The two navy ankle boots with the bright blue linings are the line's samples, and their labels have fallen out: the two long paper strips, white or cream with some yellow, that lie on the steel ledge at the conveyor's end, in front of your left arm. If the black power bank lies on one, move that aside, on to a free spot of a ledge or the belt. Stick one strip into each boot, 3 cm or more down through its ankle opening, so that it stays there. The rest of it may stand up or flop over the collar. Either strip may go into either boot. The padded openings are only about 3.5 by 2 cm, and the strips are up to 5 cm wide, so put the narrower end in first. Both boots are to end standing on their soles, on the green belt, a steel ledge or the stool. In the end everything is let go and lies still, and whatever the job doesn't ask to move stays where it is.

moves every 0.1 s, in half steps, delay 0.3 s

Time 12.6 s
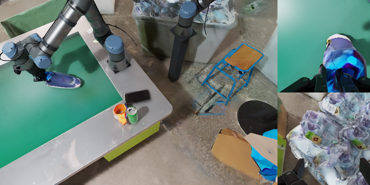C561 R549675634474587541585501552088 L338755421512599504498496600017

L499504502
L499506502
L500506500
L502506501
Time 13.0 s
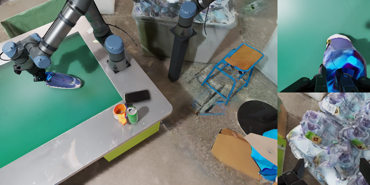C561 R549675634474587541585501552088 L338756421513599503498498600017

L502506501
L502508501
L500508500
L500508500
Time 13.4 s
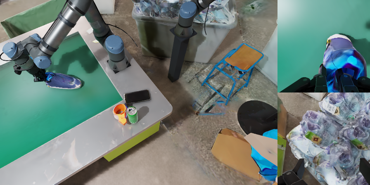C561 R549675634474587541585501552088 L338757421513599503498498600017

L502506501
L501506503
L501506503
L500506500
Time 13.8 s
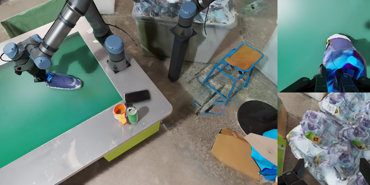C561 R549675634474587541585501552088 L337758421513599503498498600017

L502506501
L500500500
L500500500
L500498500
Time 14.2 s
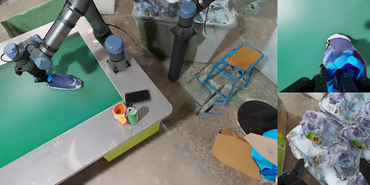C561 R549675634474587541585501552088 L338758421513599503498498600017

L502498501
L503496499
L504494500
L503496499
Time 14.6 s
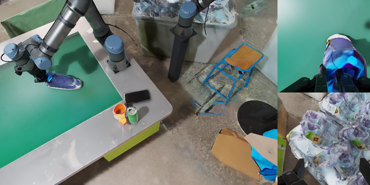C561 R549675634474587541585501552088 L338758421513599503498498600017

hold
hold
hold
L500500500500500500514
L500500500500500500512
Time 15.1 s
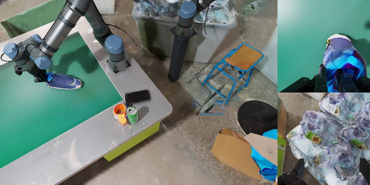C561 R549675634474587541585501552088 L338758421513599503498498600017

L500500500500500500512
hold
L502500501
hold
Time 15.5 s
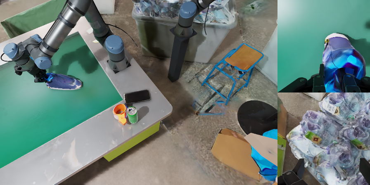C561 R549675634474587541585501552088 L338758421513599503498498600029

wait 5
L498496499
L498490499
L496478500
L496468500
L492454498
L491444499
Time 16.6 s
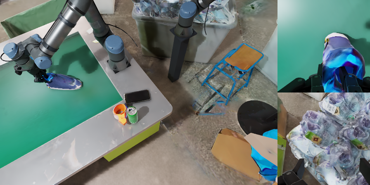C561 R549675634474587541585501552088 L338755421513599503498497600028

L491440499
L490442501
L493454500
L493464500
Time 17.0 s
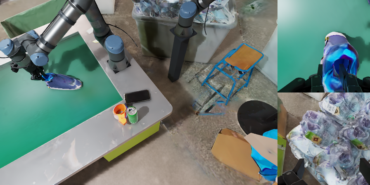C561 R549675634474587541585501552088 L337746421513599503498497600028

L497482501
L497492501
hold
hold
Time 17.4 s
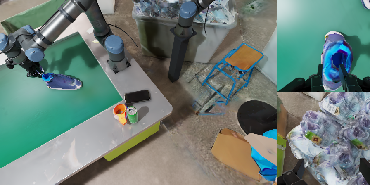C561 R549675634474587541585501552088 L336740420513599503498498600028

L496498526499508502500
L496496551500514504500
L496494589499526509500
L498492606501532510500
L504490630502540513500
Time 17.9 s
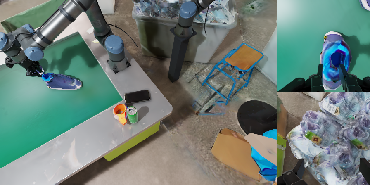C561 R549675634474587541585501552088 L335740426512599502504498600028

L510488641502544513500
L521488649503546515500
L526488648504548514500
L538488643505548515500
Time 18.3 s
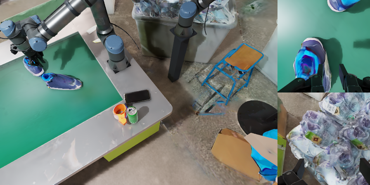C561 R549675634474587541585501552088 L336738450504600501529498596028

L546488643506550513500
L558488639508550514500
L563488637509550512500
L574486630509550512500
